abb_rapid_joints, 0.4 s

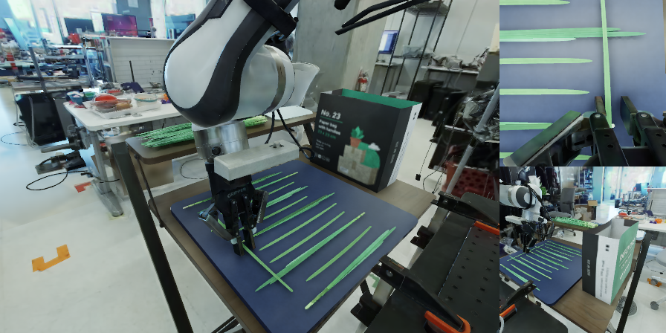R joints 20 56 0 -87 8 123 14, 549 226 26, -38 0 -93, -1 100 0, 23. Camera 290 437 361, 68 -57 -46, -62 -78 4
MoveAbsJ [19.7,55.9,-0.3,-87.1,7.6,122.7,14.0], vmax, fine, tool0;
g_MoveTo 22.9;

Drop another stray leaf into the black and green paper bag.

MoveAbsJ [19.7,55.7,-0.4,-87.4,7.1,122.4,14.0], vmax, fine, tool0;
g_MoveTo 22.6;
